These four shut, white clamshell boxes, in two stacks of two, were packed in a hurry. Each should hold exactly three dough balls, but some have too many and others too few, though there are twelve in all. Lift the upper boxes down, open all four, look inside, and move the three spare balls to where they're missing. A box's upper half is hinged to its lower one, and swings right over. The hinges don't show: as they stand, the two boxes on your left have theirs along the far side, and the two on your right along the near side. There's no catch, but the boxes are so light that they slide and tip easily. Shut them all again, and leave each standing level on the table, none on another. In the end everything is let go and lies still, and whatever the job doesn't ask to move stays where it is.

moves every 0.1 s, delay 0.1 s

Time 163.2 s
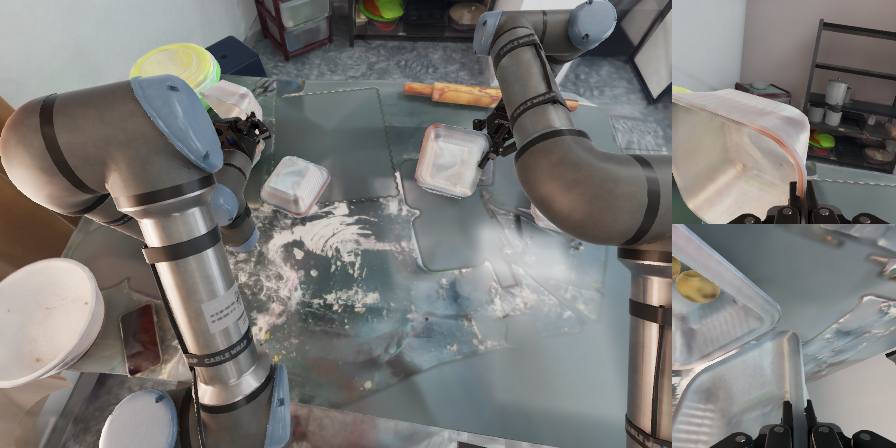C559 R570662381447554434566477428010 L437656423505517598599484498006

R502506516500519495513 L488506487490484492516
R504507516500524493506 L489505484487480490508
R506506516501527492505 L491505482485478488505
R508505516501529492505 L491505480484476487505
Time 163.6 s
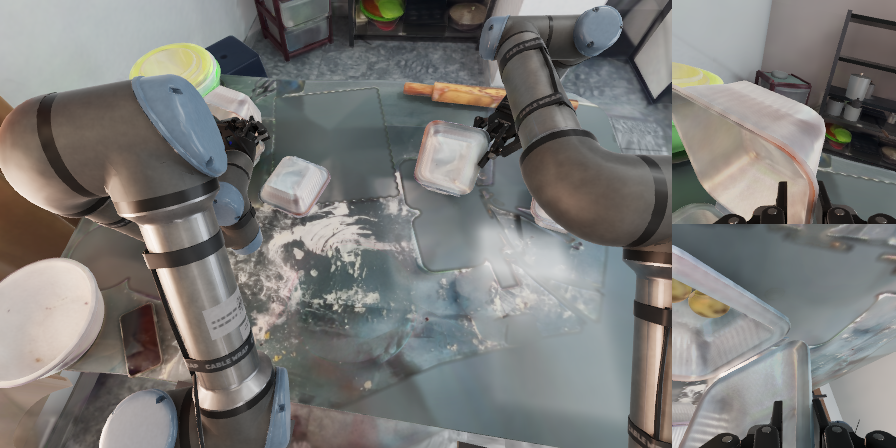C559 R570664385441556442554474420023 L435658421495524597597479510022

R508506515501530492505 L491506479483475487505
R509506515501530492505 L491506478483475487505
R509506515501531492505 L491507478483475487505
R509507514501529492506 L491509477484476488506
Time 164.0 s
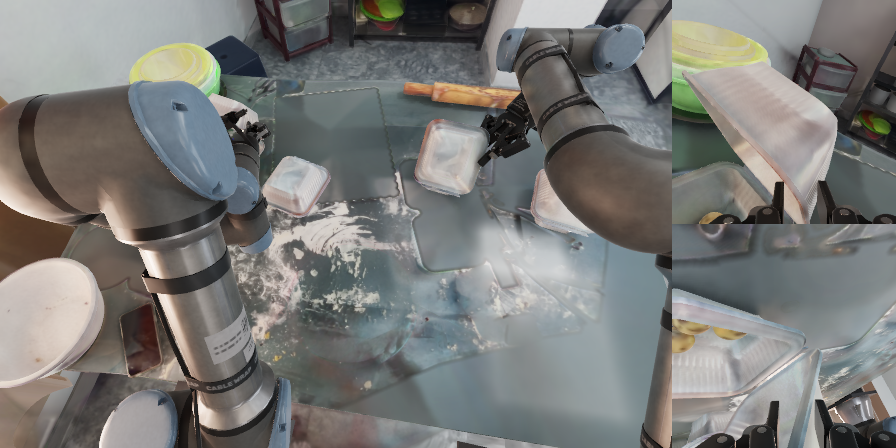C559 R572666389433561457532471410028 L433660416480539590590471533026

R508507513501528492506 L492510477485477489506
R507506511501523494500 L493508481488481491500
R506506510501522494506 L493508482489482492506
R506506509500520495500 L493509482489483492500
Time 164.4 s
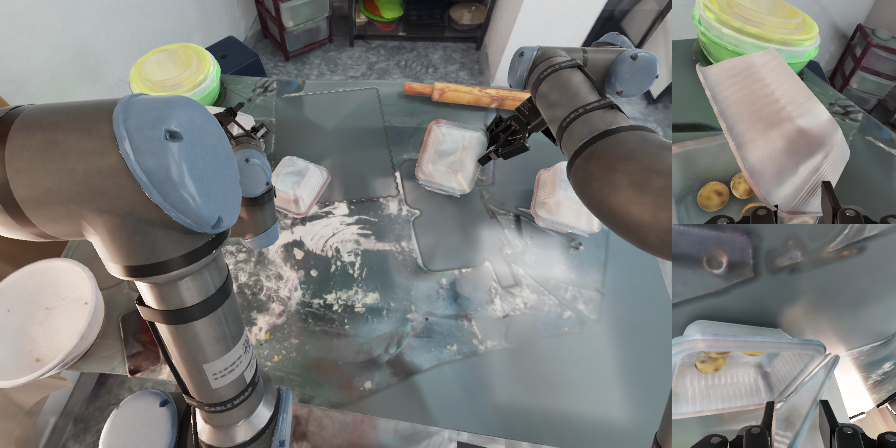C559 R574669392429566474508471405034 L431663411468553578579469553032

R506506509500520495500 L492511482489484492500
R507506509500520495507 L492512482489484492506
R508506509501520494500 L492512481489484491500
R508507509501520494500 L492512481490483491500
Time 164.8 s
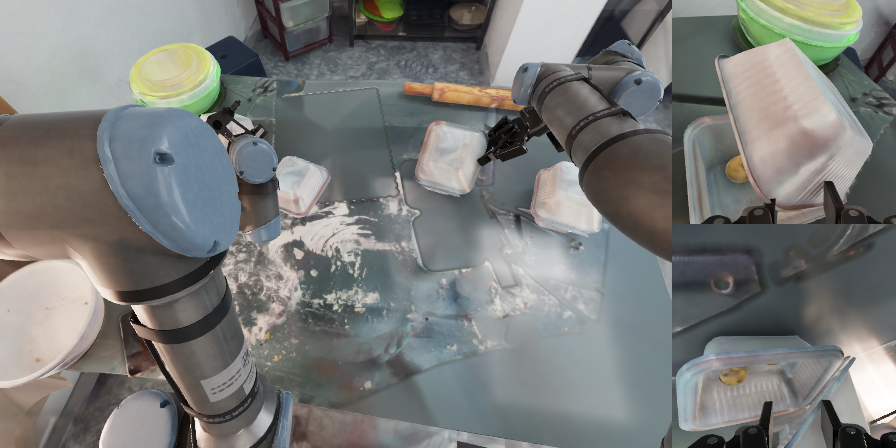C559 R575671395429569485491471405036 L429666407462563568569470566035

R507504506501515496500 L494508486492487493500
R510500502500510494500 L501504487493491494500
R514496497499505493500 L508500489494495493500
R518494494499502491500 L514498488494498493500
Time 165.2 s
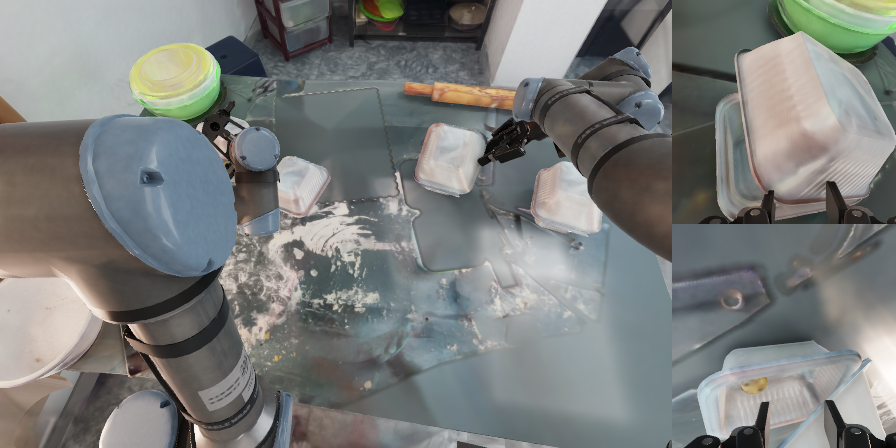C559 R577673396431572495477472407041 L428669403459570558559472576038

R521492491498500490500 L518496488494500491500
R522491490498499489500 L519495488494500491500
R508477490502500485500 L521481496488500490500
R495461492506501481500 L522468503482499490500
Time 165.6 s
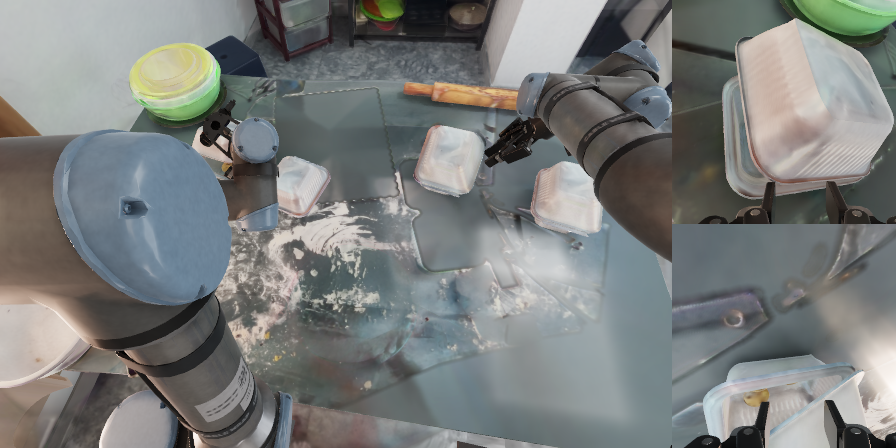C559 R581672394437577494475472407041 L431669400464576553556472578038

R480448493509502477500 L521454512476498491500
R470439493512503475500 L519443518472497491500
R465434494514504474500 L517436521470496492500
R462431494515504473500 L516432522470496492500
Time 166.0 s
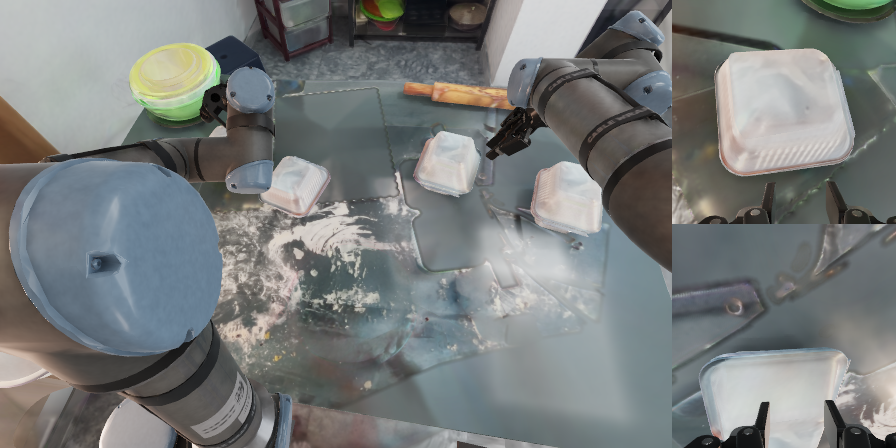C559 R578662393452588499470483406041 L436661403469587538553483583038

R471447495512503480500 L512446516477497494500
R480462497508502486500 L508463510484498496500
R489477498505501492500 L505478505491499498500
R495488499502501496500 L502488502496499499500
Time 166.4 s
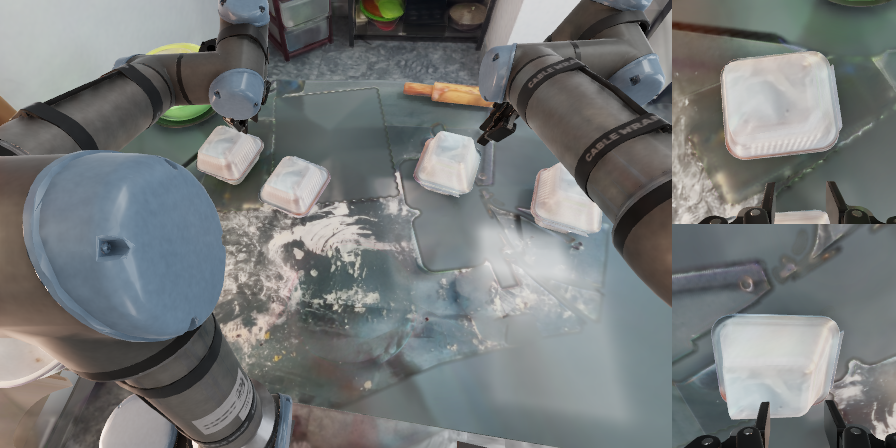C559 R571649392469595509466498406041 L440648407473595518551498586038

R498493499 L501493501
R499496499 L500496500
R500497499 L500497500
hold
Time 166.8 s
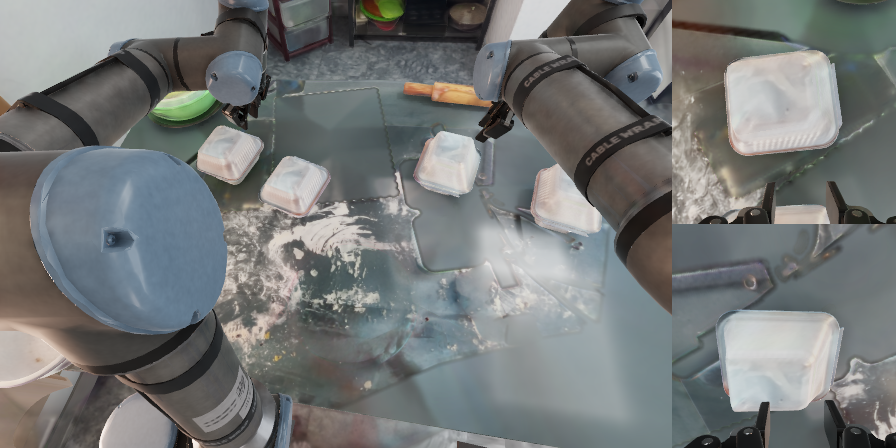C559 R570646392471595510465500406041 L440646407474595515550500587038

hold
hold
hold
hold
hold
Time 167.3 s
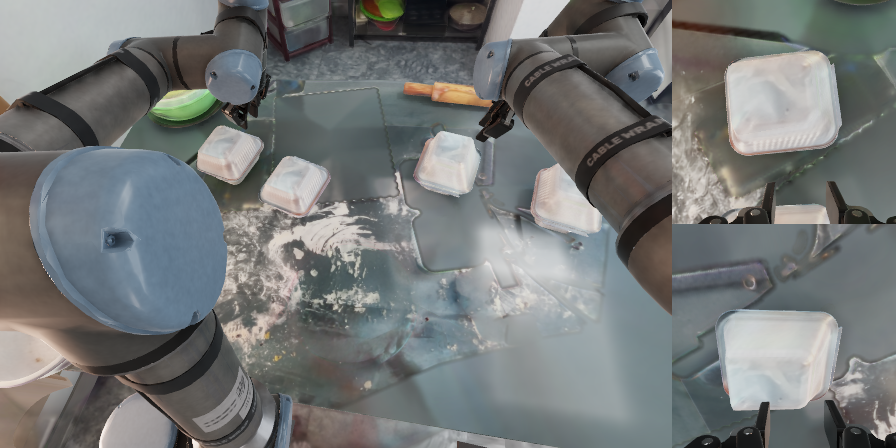C559 R570646392471595510465500406041 L440645407474595516550500587038

hold
hold
hold
hold
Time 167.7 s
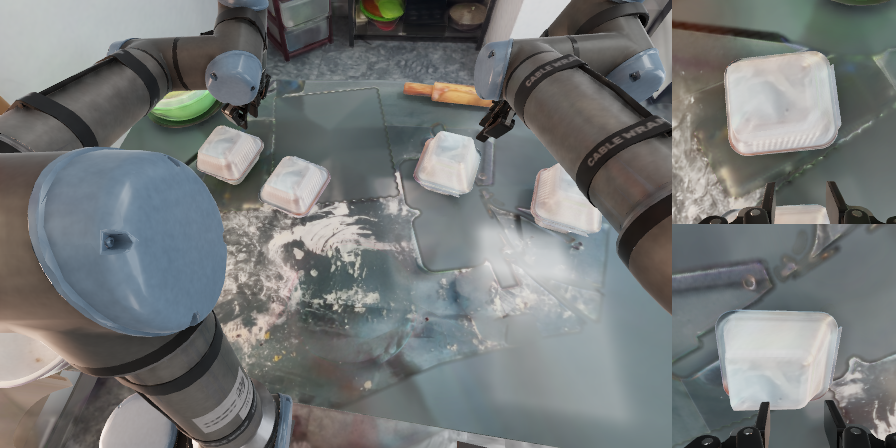C559 R570646391471595510465500406041 L440646407474595516550499587038

hold
hold
hold
hold
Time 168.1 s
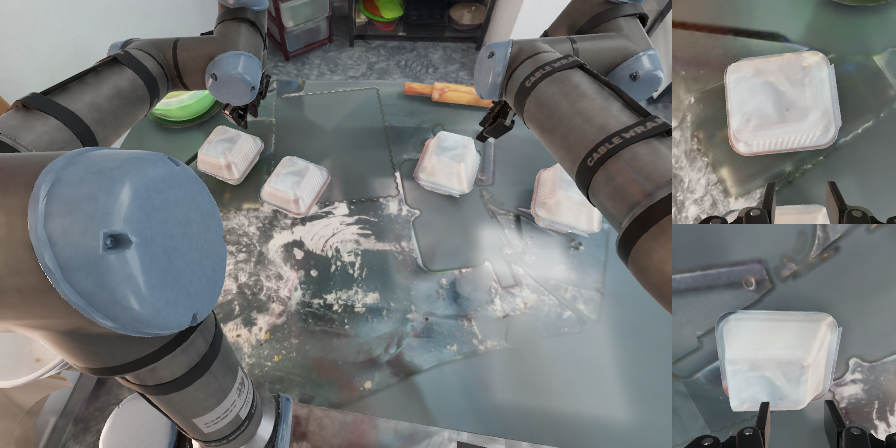C559 R570646391471595510465500406041 L440646407474595516550499587038

hold
hold
hold
hold
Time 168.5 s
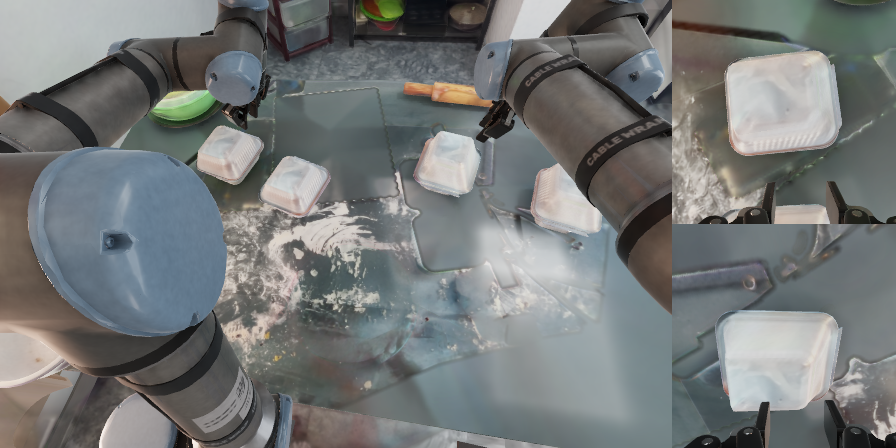C559 R570646392471595510465500406041 L440646407474595516550500587038

hold
hold
hold
hold
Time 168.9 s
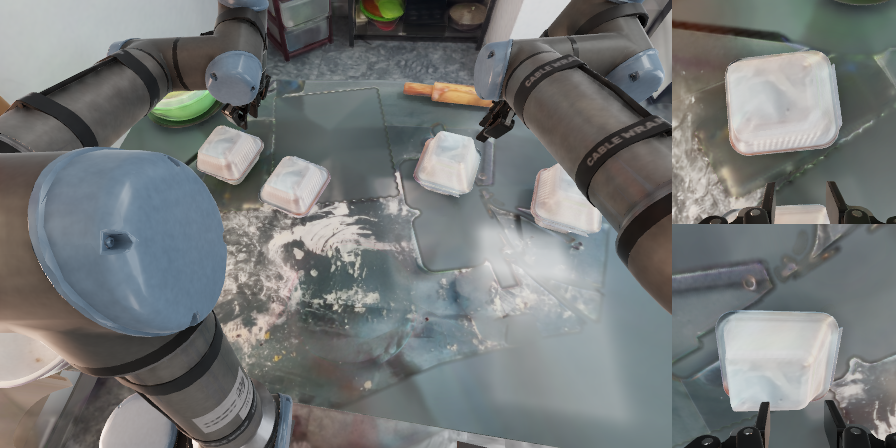C559 R570646392471595510465500406041 L440646407474595516550500587038

done
